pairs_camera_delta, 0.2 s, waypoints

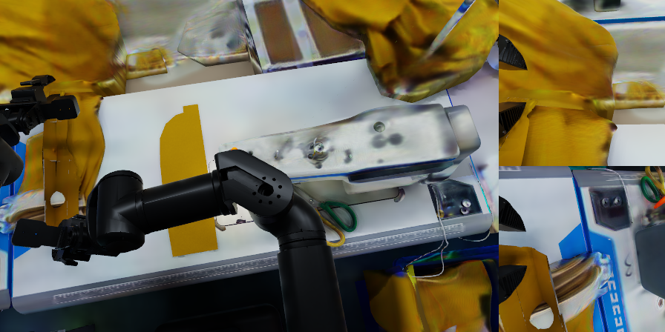R -430 172 864, -65 17 74, 8 -95 29, 38. L -527 -206 1006, -6 -49 87, 6 87 49, 37. Camera 955, 0 -29 -96

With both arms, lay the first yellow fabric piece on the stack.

R: position x=+42 y=-7 z=-33 rotation rx=-0.1 ry=+5.9 rz=-0.9 grip=+7 | L: position x=+7 y=-4 z=-33 rotation rx=+0.5 ry=-0.1 rz=-0.1 grip=+8
